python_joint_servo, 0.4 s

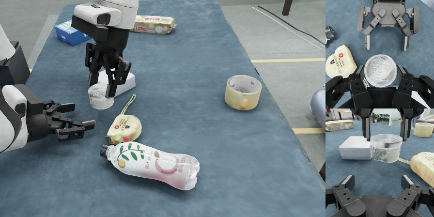R joints 3 24 -3 -167 140 103 129, 356 -113 23, 70 61 -38, 66 -75 0, 85. L joints -19 20 -14 -125 -24 135 78, 412 -85 88, -28 -25 -93, -68 73 2, 57. Camera 524 -667 506, 5 76 -65, 100 -7 0
right.servo_j([0.044, 0.415, -0.058, -2.918, 2.448, 1.796, 2.248])
right.gripper.move(0.085)
left.servo_j([-0.325, 0.341, -0.250, -2.186, -0.410, 2.360, 1.358])
left.gripper.move(0.057)

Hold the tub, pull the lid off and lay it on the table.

left.servo_j([-0.336, 0.396, -0.247, -2.228, -0.390, 2.469, 1.406])
left.gripper.move(0.017)
